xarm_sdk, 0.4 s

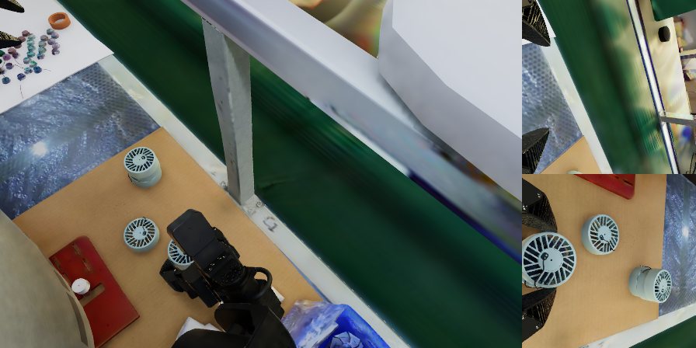R 233 49 34, -2 73 -68, 100 3 0, 65. L 260 566 205, 71 -37 -61, -47 -88 -1, 92. Camera 175 -224 708, 35 38 -86, 74 -67 0
right.set_servo_cartesian([233.2, 49.0, 34.3, 179.8, -47.2, 91.7])
right.set_gripper_position(594)
left.set_servo_cartesian([260.0, 566.4, 205.2, -179.0, -52.7, -28.7])
left.set_gripper_position(850)

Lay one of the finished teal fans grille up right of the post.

right.set_servo_cartesian([233.6, 48.9, 51.6, 179.9, -47.2, 91.6])
right.set_gripper_position(223)
